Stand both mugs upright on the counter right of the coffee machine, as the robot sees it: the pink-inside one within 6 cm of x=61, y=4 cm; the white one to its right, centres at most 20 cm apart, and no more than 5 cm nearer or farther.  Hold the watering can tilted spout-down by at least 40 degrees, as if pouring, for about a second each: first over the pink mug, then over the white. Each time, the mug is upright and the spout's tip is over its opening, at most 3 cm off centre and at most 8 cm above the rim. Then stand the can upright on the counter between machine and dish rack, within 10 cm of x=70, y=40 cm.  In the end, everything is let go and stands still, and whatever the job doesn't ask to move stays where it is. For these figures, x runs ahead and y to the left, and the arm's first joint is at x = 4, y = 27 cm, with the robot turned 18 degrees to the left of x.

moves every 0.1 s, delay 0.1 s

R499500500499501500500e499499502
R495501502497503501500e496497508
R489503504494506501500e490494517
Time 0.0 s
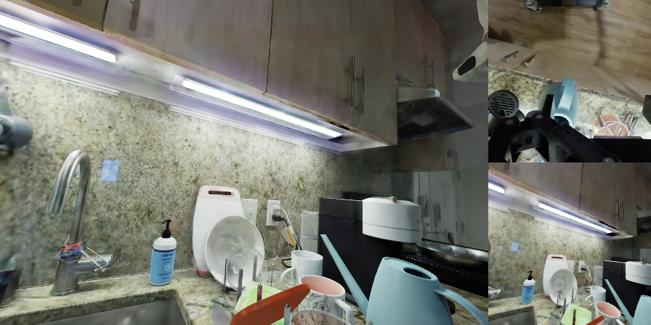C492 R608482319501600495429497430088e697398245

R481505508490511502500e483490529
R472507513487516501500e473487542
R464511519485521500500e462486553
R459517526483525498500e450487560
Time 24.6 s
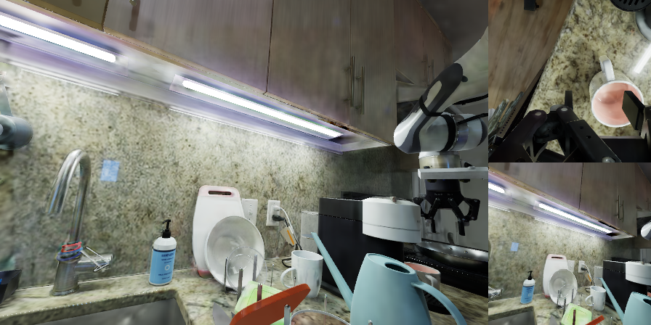C492 R651518397507600502416505555054e616422283

R488493454505481499500
R483495457505481499500
R479496458505481499500
R478496463505481499500
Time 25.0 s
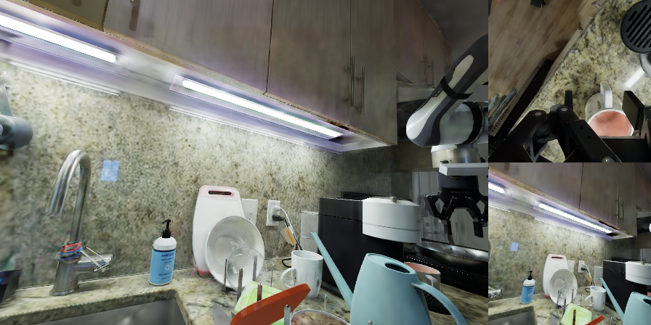C492 R646517383508600505408505538054e616419267

R474497467505481499500
R471498471505481500500
R469498474506481500500
R466498478506482501500
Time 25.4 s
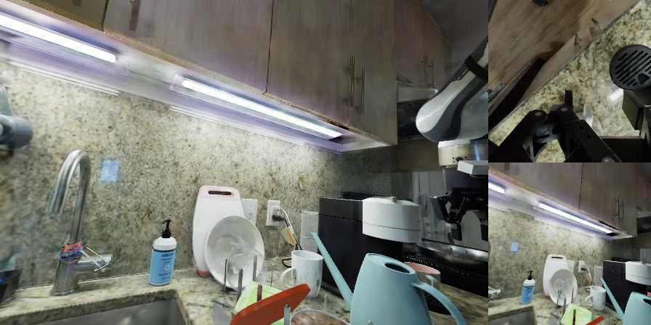C492 R637518371508599507402506519054e617417254

R462499481506482502500
R459499483506482503500
R470497491506487503500
R469497492506487503500
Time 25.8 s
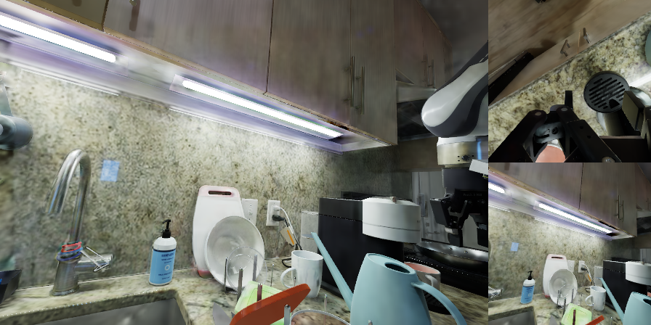C492 R625520363507599509400507502054e620417244

R466498493506487504500
R459499491506485504500
R465499494506488504500
R463501493506487504500
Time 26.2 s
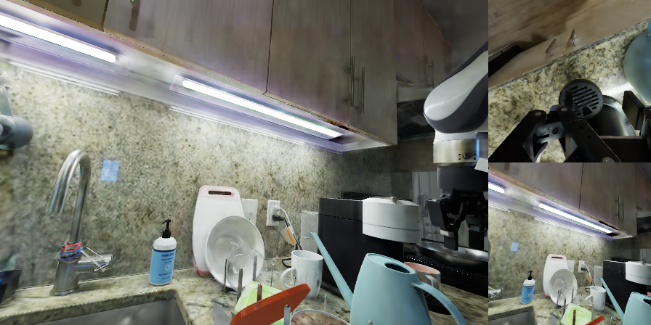C492 R617521360505599511401506490054e621417240

R460503492505486505500
R455504490505484505500
R463502494505488505500
R464501494504488506500
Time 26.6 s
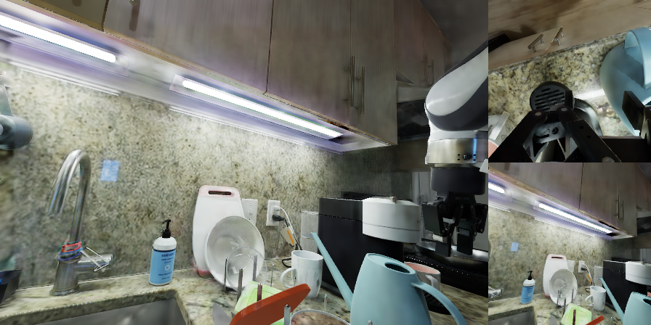C492 R607523355502599513403505476054e623417236

R467500496504489506500
R467499496503489506500
R469499497503491506500
R473497500503493506500
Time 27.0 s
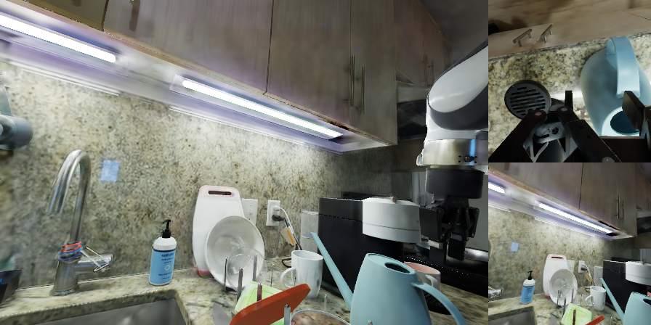C492 R599525351499599514407504465054e624416234

R476496502503494506500
R478495502503495506500
R479495503503495506500
R479495502503495506500
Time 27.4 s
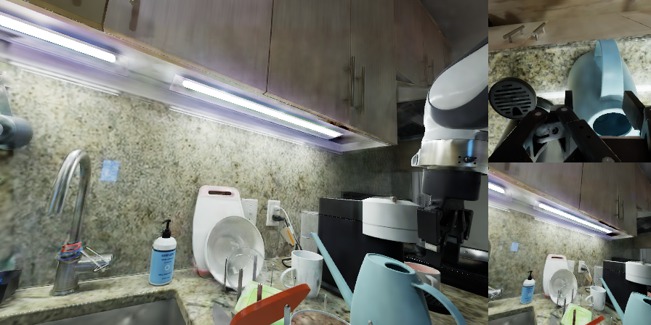C492 R596526349497599513409503460054e625416234

R479495502503496505500
R479495502503496505500
R480495503503496505500
R483494504504497505500
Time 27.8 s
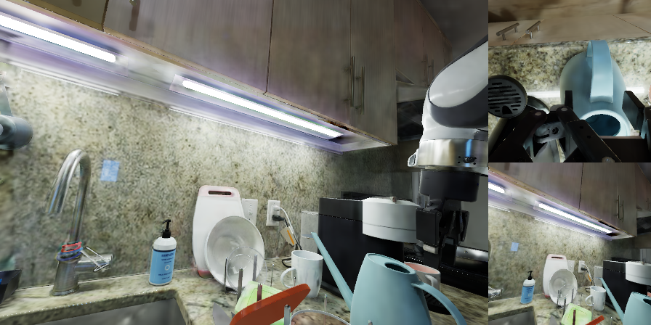C492 R593526348496599513410502456054e626415234

R486494506504498505500
R488493506503499505500
R489494506503500505500
R489494506503500505500
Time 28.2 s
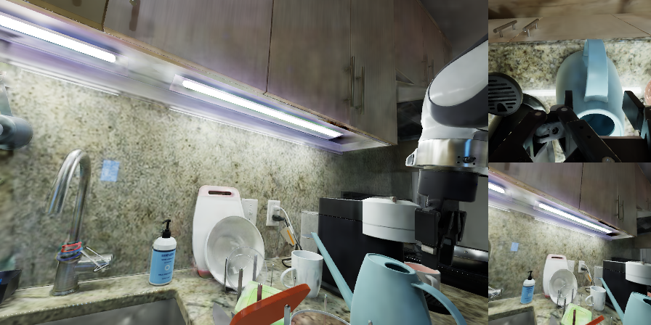C492 R592526348495599513411502455054e626415235

R490494506503500505500
R491495505502500504500
R494496503
R497498501
